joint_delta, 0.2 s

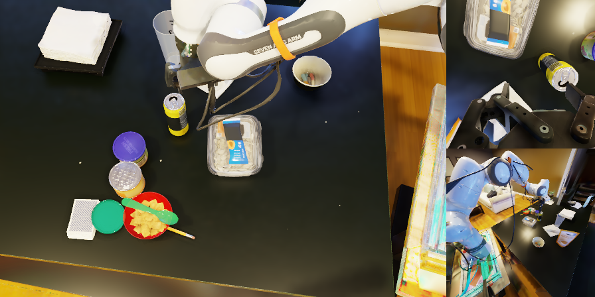R joints 8 41 -3 -82 1 125 58, 729 69 191, 3 -2 -100, 79 61 2, 88. Camera 463 601 1011, 16 -43 -89, -93 -36 1

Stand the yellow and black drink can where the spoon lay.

R516575492631489440530499
